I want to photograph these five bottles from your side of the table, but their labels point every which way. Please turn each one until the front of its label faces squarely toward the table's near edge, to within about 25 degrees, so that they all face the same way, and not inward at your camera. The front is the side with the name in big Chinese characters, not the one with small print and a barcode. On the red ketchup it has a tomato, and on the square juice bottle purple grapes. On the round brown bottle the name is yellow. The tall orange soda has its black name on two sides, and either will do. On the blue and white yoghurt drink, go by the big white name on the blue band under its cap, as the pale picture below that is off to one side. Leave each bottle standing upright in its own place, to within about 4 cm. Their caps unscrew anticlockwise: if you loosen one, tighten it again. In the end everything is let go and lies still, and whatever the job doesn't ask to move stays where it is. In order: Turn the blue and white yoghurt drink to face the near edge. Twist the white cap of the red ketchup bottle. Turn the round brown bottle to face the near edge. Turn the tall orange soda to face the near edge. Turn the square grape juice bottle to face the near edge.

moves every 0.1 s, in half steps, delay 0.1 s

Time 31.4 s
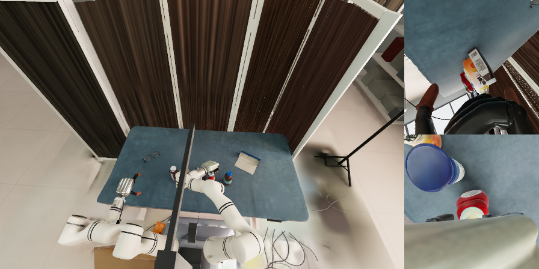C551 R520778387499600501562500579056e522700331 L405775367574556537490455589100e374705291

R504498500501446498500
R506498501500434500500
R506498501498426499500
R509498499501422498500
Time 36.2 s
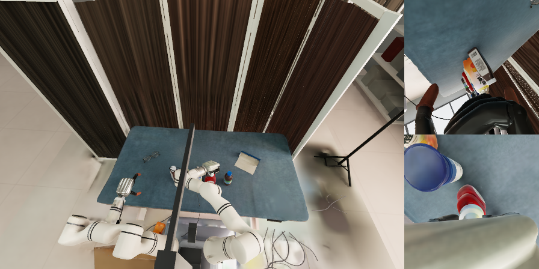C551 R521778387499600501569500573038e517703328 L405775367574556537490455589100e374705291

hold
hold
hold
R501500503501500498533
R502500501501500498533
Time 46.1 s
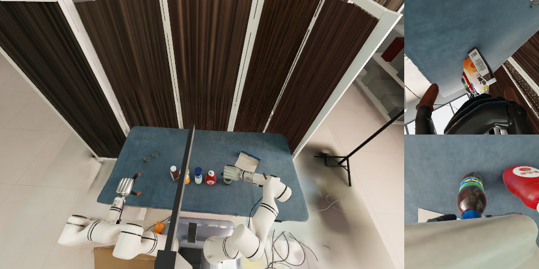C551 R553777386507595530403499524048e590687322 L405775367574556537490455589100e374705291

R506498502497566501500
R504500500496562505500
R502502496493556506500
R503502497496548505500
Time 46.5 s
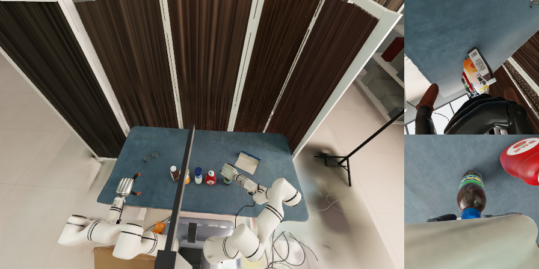C551 R553776387520594527420500560048e594682317 L405775367574556537490455589100e374705291

R500504496495542507500
R500502500498530506500
R497500501499520506500
R497500501498510504500
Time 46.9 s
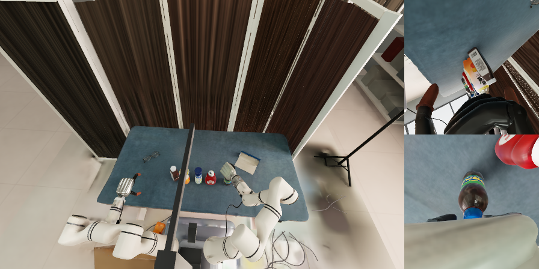C551 R553777386524595520437500578048e593683320 L405775367574556537490455589100e374705291

hold
hold
hold
hold
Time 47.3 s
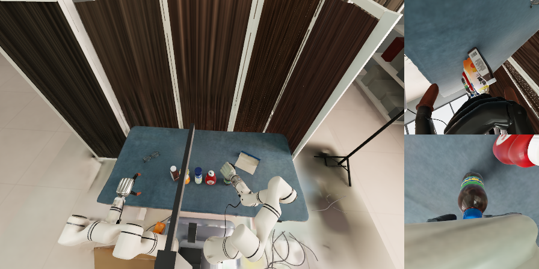C551 R553777386523595519439500579048e592683320 L405775367574556537490455589100e374705291

R500500500500500500460
R500500500500500500460
R500500500500500500476
R500500500500500500477
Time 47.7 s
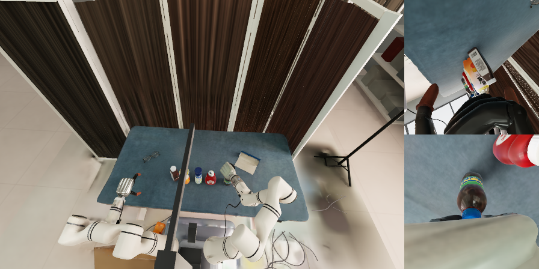C551 R553777386523595518439500579027e592683320 L405775367574556537490455589100e374705291

R500500500500500500477
R500500500500500500477
R500486500
R500474500
R500478504504494500490
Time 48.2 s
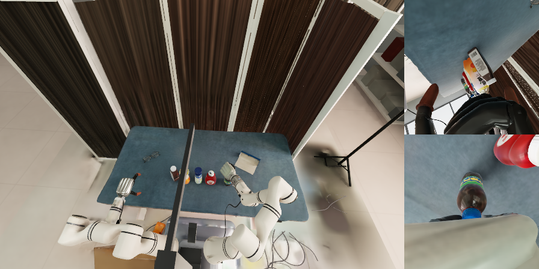C551 R553776386523596518439500579028e592682320 L405775367574556537490455589100e374705291

R499490506504490500490
R503498503503480499490
R504496506503470499490
R507494505503460497490
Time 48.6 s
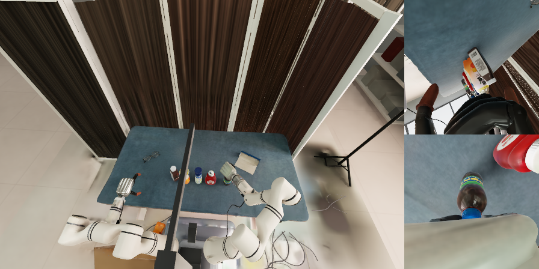C551 R552775386519596520431499573028e594681317 L405775367574556537490455589100e374705291

R505496504504454495490
R507496505506442492490
R506498502505430493490
R501500498505432493490
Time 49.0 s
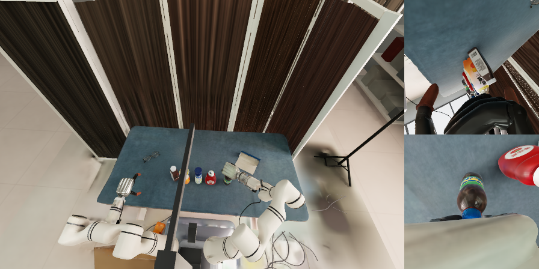C551 R554774387511596526411497546028e596681315 L405775367574556537490455589100e374705291

R494502493504442495490
R493500495503464499490
R495500496503480499490
R496508498500492500490
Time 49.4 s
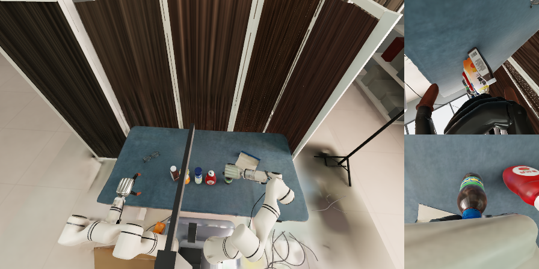C551 R554774386504595530401499515028e592689321 L405775367574556537490455589100e374705291

R497514501
R500514500
R503512499
R502506501
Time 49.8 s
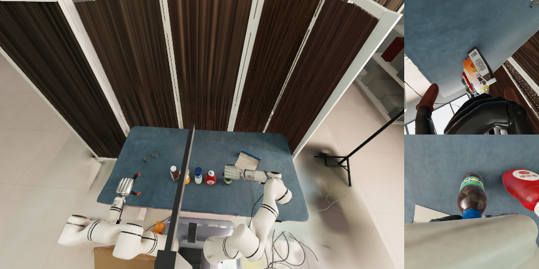C551 R553776386503595530401499513028e591692322 L405775367574556537490455589100e374705291

hold
hold
hold
R500498500502498501535 L510494507498504504460
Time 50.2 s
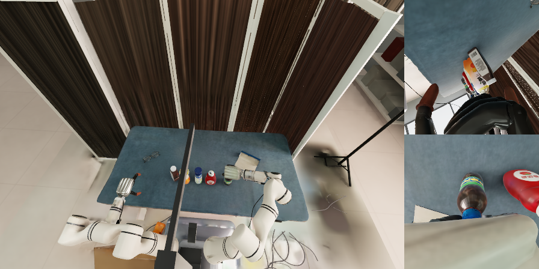C551 R553777386503595530401499513028e591693322 L405775367574556537490455589100e374705291

R500500500500500500535 L520490513498508506460
R500500500500500500526 L547474531494518513484
R502502501500500500506 L569464547493524521500
R503490499498506504500 L590448563491532527500
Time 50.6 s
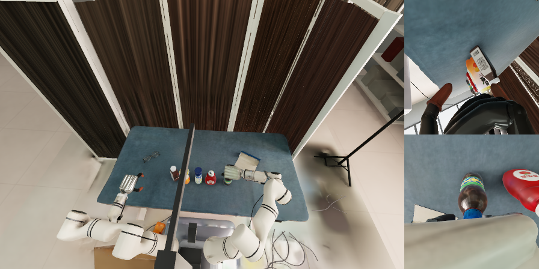C551 R553777387503595530401499512052e591692322 L411772371572563529501457590059e375698296

R502482496496512509500 L600446567489536530500
R513468490497522518500 L603440570491538531500
R523462482495530522500 L603442569489538530500
R553474458489548535500 L610454554491536531500
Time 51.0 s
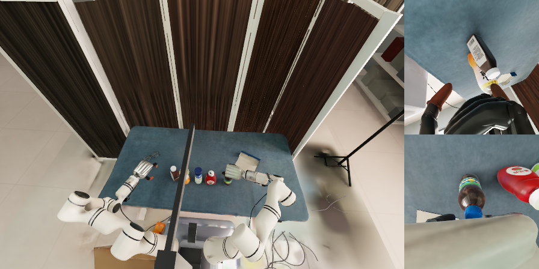C551 R554772385497596528403490523052e595690318 L431762384562578506531468590059e383680309

R575486437488562547500 L616468539493536532500
R591502420484570552500 L628490516489538530500
R591502420484574556500 L635500506488538532500
R594512419484576556500 L625504497488534528500
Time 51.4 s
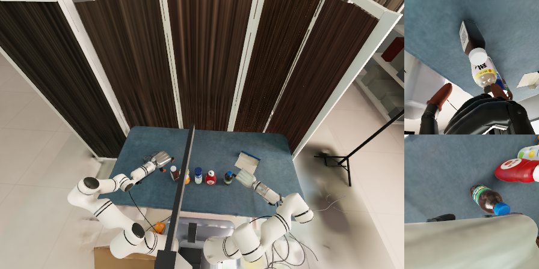C551 R569770371476594525430466563052e606690301 L454758391542590487558485580059e394669318

R592518418485574555500 L615502495490530522500
R581520424488566549500 L577504498495522517500
R570520434489558545500 L551502498495514511500
R548516455493540532500 L520504500498506506500
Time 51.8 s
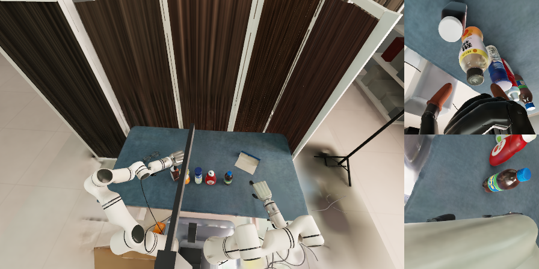C551 R586773355457584533484457589052e612697283 L474758390525593475573499568059e405667326

R532510472497526518500 L509502499
R511502490499512508500
hold
hold
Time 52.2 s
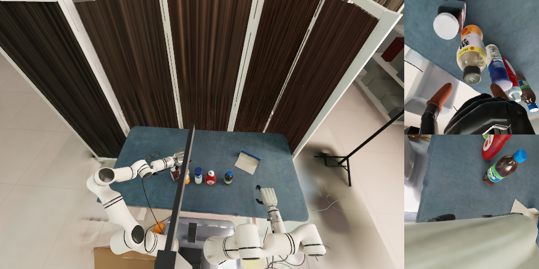C551 R591775350452579538504459591052e613700276 L476759390523594474574500567059e406667328

hold
hold
L500510500
L500518500
L500522500
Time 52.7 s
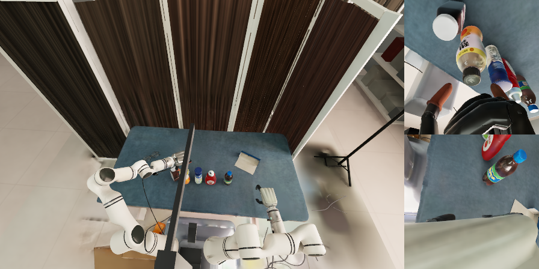C551 R591775350452579538504459591052e613700276 L475760390523594474574500567059e407668328

L502516501
L500512500
L501512498
L500514500
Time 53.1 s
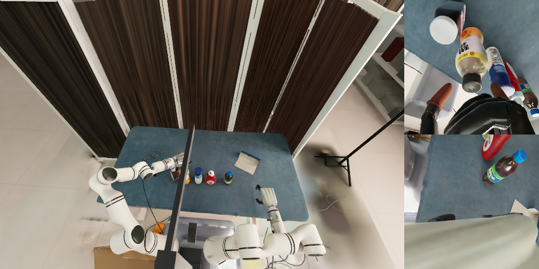C551 R591775350452579538504459591052e613700276 L475763390523594474574500567059e408669330

L501514498
L500510500
L500504500
hold
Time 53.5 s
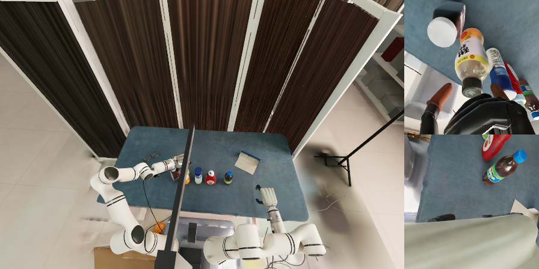C551 R591775350452579538504459591052e613700276 L475765390523594474574500567059e408670330

hold
hold
L500500500500500500460
L500500500500500500460
L500500500500500500470
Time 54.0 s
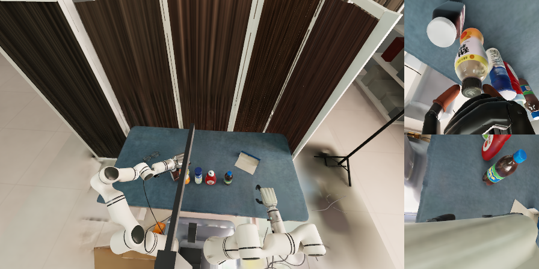C551 R591775350452579538504459591052e613700276 L476765390523594474574500567031e408670331

L500500500500500500475
L500500500500500500475
L500500500500500500475
L500488500
L500476500
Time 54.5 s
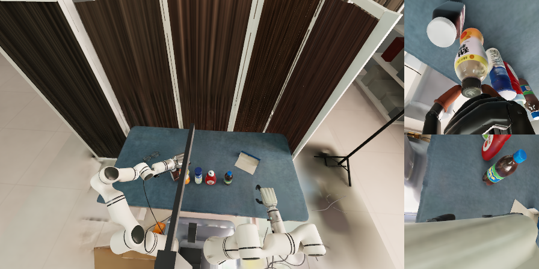C551 R591775350452579538504459591052e613700276 L475765390523594474574500567029e408670330

L501478503502498501490
L504484506504496500490
L507490503503488497490
L510490502502482496490
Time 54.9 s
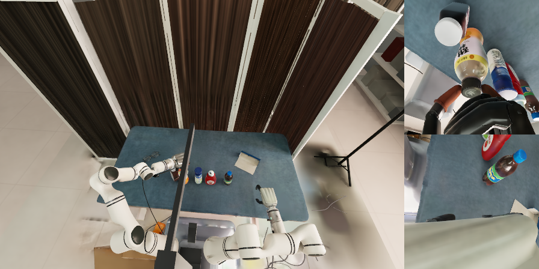C551 R591775350452579538504459591052e613700276 L474764390522594474572502569029e411667330

L511486505502468496490
L513486506503460497490
L514488504503454497490
L516488503503452497490
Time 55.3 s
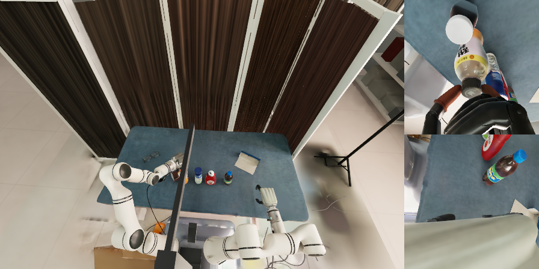C551 R591775350452579538504459591052e613700276 L474764390529594480552502585029e427660330

L513492501503452499490
L513492501504452500490
L511494500504452502490
L508494501504452502490
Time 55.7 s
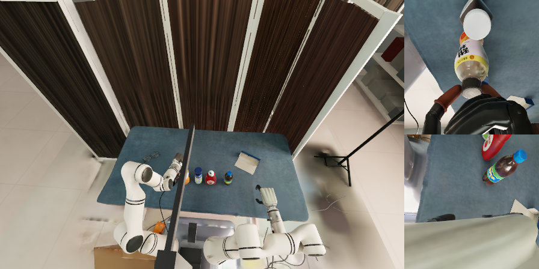C551 R591775350452579538504459591052e613700276 L474763389534594492518501598029e449657328

L509492504504452500490
L508492506504450500490
L507492505503450499490
L507494503503450499490
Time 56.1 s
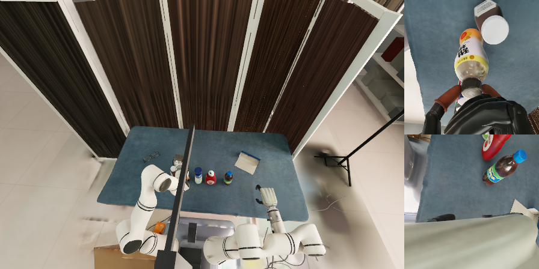C551 R591775350452579538504459591052e613700276 L474763389533594505482501598029e466659322

L507496503503448499490
L506496502503448499490
L503496503503448499490
L498498504503448499490
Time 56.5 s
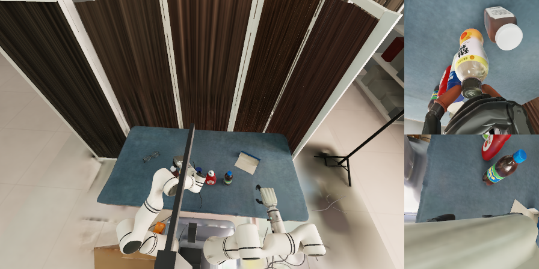C551 R591775350452579538504459591052e613700276 L476763389530594517448501585029e475667322

L497500503502454501490
L496500500502462501490
L496500500502474501490
L497500501502486501490
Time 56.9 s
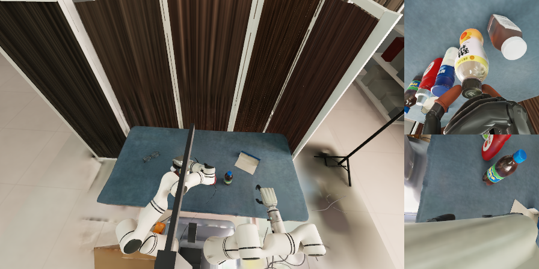C551 R591775350452579538504459591052e613700276 L476763389524594525425501567029e479680324

L497506503502494501490
L497512503
L497512503
L498506504
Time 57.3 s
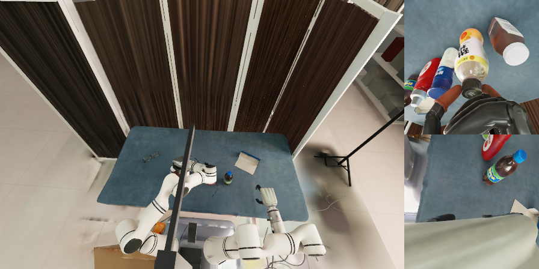C551 R591775350452579538504459591052e613700276 L476765389522594526422501563029e480684325

L500500504
hold
hold
hold
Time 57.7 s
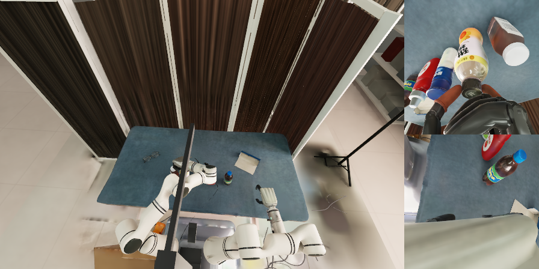C551 R591775350452579538504459591053e613700276 L476765389522594527423500563029e480685325

L499500502500500500535
L499500502500500500535
L499500502500500500526
L501502498500500500507
hold
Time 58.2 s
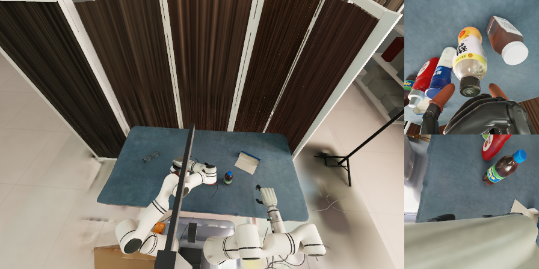C551 R591775350452579538504459591053e613700276 L476765390522594527422500563052e480685325

hold
hold
L500488500
L500474500
L492460503
